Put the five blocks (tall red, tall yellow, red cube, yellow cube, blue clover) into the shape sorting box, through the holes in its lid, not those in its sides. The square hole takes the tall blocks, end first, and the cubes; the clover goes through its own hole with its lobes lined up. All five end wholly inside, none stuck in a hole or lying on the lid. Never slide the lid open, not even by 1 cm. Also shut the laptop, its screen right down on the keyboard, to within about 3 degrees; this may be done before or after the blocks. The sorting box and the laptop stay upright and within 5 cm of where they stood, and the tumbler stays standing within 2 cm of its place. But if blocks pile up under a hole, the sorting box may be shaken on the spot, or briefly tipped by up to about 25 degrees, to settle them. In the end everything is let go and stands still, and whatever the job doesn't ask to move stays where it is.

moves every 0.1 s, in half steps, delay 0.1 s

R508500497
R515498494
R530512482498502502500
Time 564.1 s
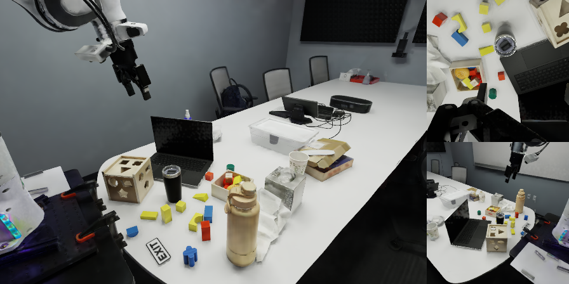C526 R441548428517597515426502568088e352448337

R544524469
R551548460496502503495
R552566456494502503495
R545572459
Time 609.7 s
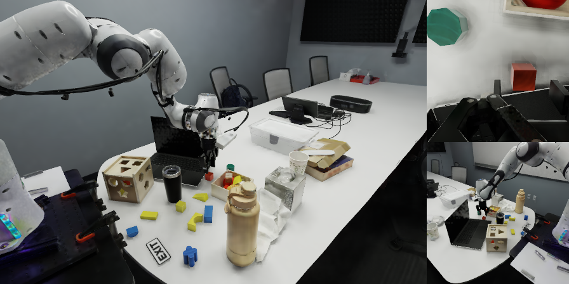C526 R492645476500600500452500412059e438508400

R498496498
R498496498
R498496498
R498496498
R498496498
R497496496
R499496496
R499496496
R499498496
R499498496
R497500496
R497500496
R497500496
R497504496
R500508498
R500516500
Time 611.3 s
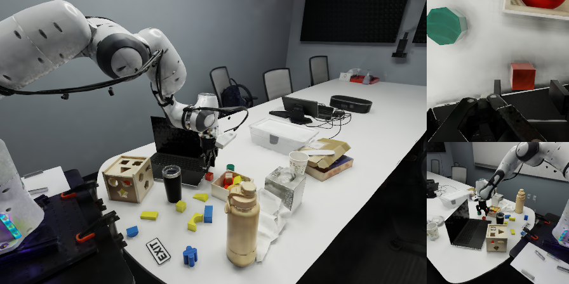C526 R492645476500600499452499412059e438507401

R502526502
R501534504
R501542506
R503546508
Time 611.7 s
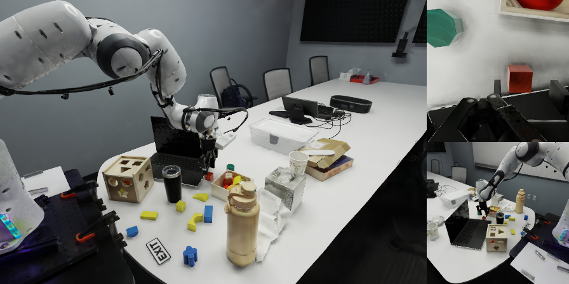C526 R492646475500600498452498412059e438508401

R506548511
R510542517506502499500
R513536520508502499500
R516528524508502497500
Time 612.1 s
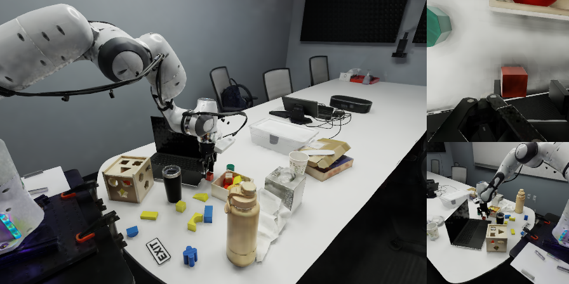C526 R490650473499600496452496412059e438510401

R518524524508502497500
R518522524508500497500
R516520524508500497500
R515520522508500497460
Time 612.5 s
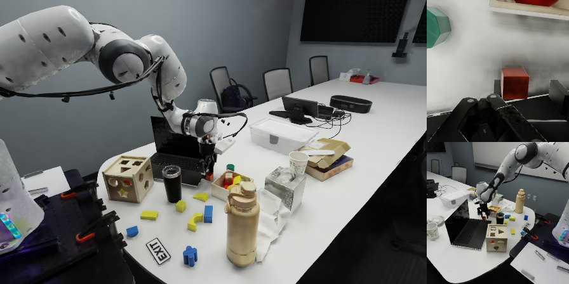C526 R491651474499600497452497413059e438511401

R513520520506500497460
R508516513504500499460
R505510509504500499460
R503502504502500500464
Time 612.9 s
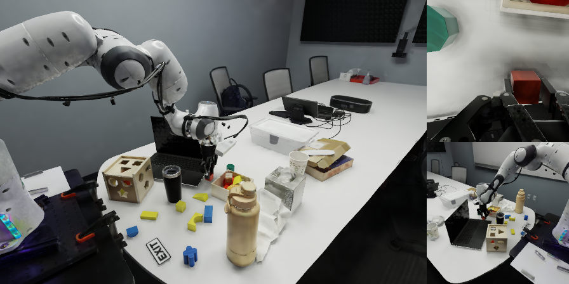C526 R492653476500600499451499413030e438514402

R500498502500500500471
R498498498500500500471
R498498498500500500471
R496498499
R496498499
R496498499
R498498498
R493486497
R489476495
R471450492500508500490
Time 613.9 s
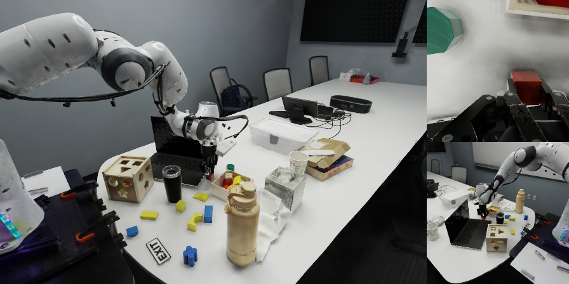C526 R493653477500600500451500413029e438513402

R454424486500516500490
R426396478500530500490
R405376469500540500490
R381372460500548500490
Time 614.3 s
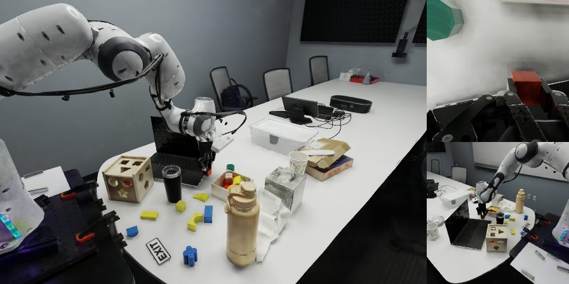C526 R487645479501600503443503418029e436505401

R403400455496538501490
R398406448496540499490
R393410444497546496490
R379406444497554496490
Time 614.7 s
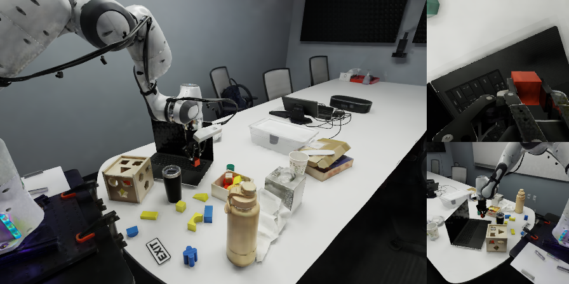C526 R473632477501600504428504431029e429488400

R379408446497550496490
R387412447497546496490
R400418448497544494490
R433440453497532496490
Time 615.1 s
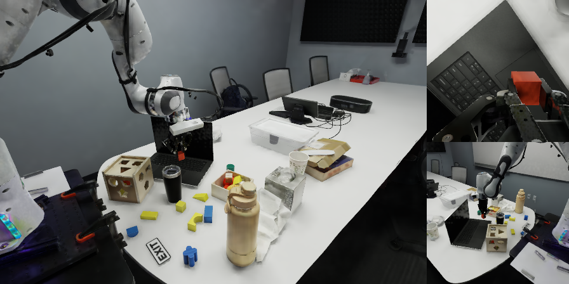C526 R456623474503600503414504449029e419476400

R435446457499532496490
R432448459499534496490
R420446461499538496490
R435454467499528496490
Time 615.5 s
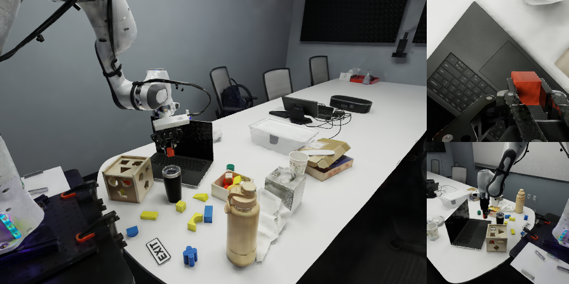C526 R446618471504600503408505462029e412468399

R430452465499530496490
R426452464499532496490
R416452463499538496490
R406454463499540494490
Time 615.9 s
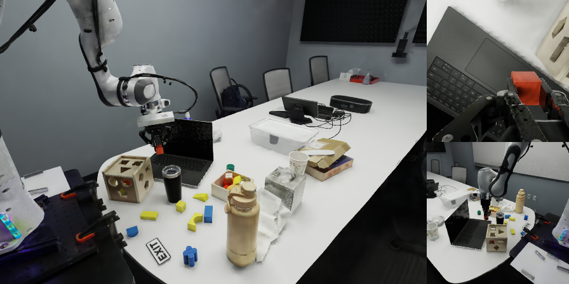C526 R436613470506600502403506475029e404462398

R402458461499540494490
R404460461499540494490
R406472461499540494490
R411482460501538494490
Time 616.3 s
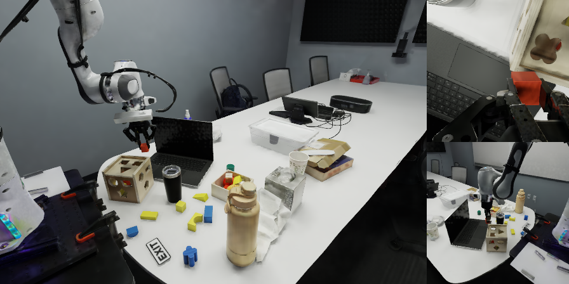C526 R420610468507600500400507493029e395458397

R420490463501534494490
R443492466499526494490
R457498470499520494490
R468500474499518496490
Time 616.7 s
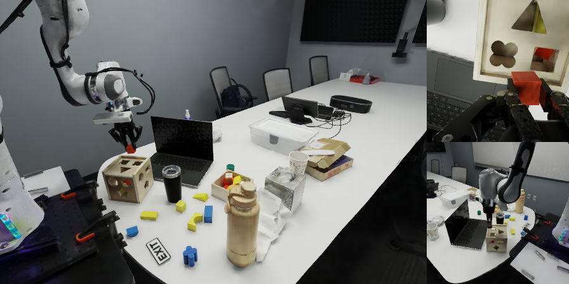C526 R408611465508600499401508507029e390456396

R473504478501516496490
R477504479501514496490
R481504480499510496490
R485504482499508496490
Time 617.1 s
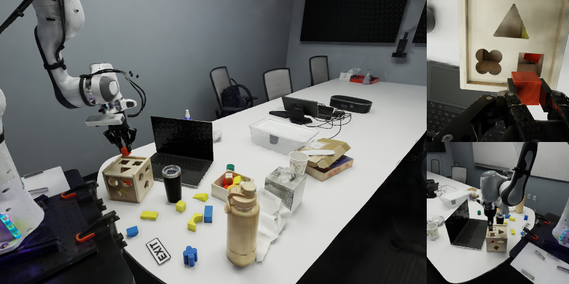C526 R404613463509600499401509513029e388456397

R488506486499508496490
R490508485499506496490
R490512487500506498490
R492514487
